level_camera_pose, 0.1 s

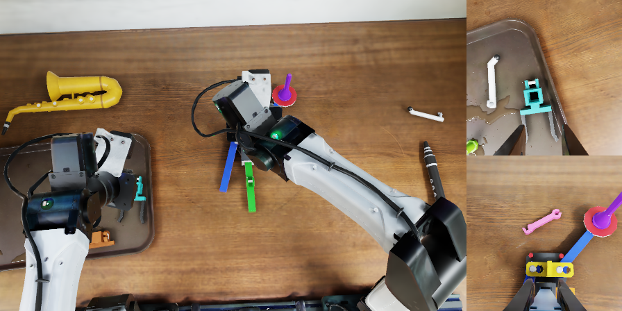R 34 706 369, -3 72 69, 100 0 4, 17. L -214 717 229, 9 87 48, 98 0 -20, 25. Camera 890, 0 93 36, 100 0 0
R508677342497572569600500504017 L447679307509587548598500480025

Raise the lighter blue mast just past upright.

R508675344496571570600500505014 L447679307509587548598500481025
